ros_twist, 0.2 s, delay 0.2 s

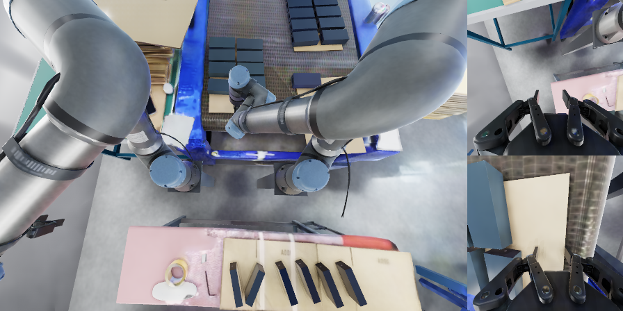R 393 15 142, 18 1 -98, -98 -3 -18, 60. L -175 613 379, 0 0 -100, -18 -98 0, 54. Camera -57 19 911, 22 1 -98, 3 -100 0

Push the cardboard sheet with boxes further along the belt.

right_twist: {linear: {x: 0.040, y: 0.003, z: 0.002}, angular: {x: 0.00, y: 0.00, z: 0.00}}
right_gripper: {position: 0.060}
left_twist: {linear: {x: -0.205, y: -0.183, z: -0.071}, angular: {x: 0.00, y: 0.00, z: -0.07}}
left_gripper: {position: 0.054}
